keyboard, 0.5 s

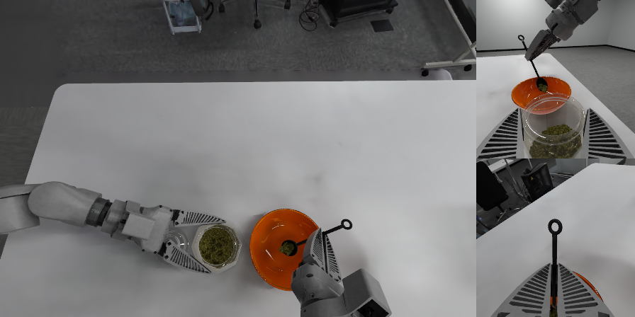R 184 537 10, 27 69 67, 76 28 -59, 7. L -58 573 -10, 89 37 -25, -27 0 -96, 104. Camera 705, 0 94 34, 100 0 0

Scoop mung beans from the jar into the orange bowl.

R> a5 r3 s3 i7 l13 x6 L> x4
